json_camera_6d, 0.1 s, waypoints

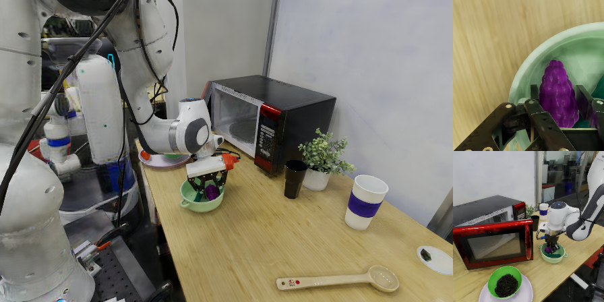R -52 152 863, 15 87 46, -97 22 -11, 45. Camera 596, 1 -86 -50
{"arm": {"position": [-0.052, 0.152, 0.863], "rotation": [0.196, 0.431, -0.881, -0.969, 0.221, -0.107], "gripper": 0.045}}

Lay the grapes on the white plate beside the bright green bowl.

{"arm": {"position": [-0.051, 0.152, 0.864], "rotation": [0.192, 0.433, -0.881, -0.970, 0.222, -0.102], "gripper": 0.004}}
